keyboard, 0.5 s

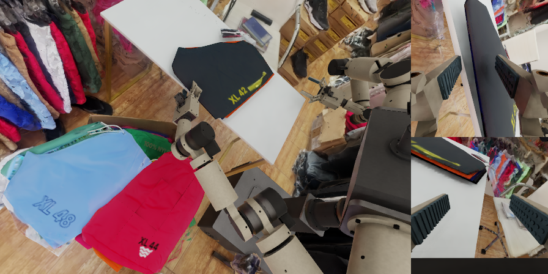R 784 629 600, -78 34 53, 43 -34 84, 76. L 209 668 457, 18 36 91, 45 -85 25, 45. Camera 914, 36 87 35, 92 -38 0

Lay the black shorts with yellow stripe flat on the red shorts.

L> x45
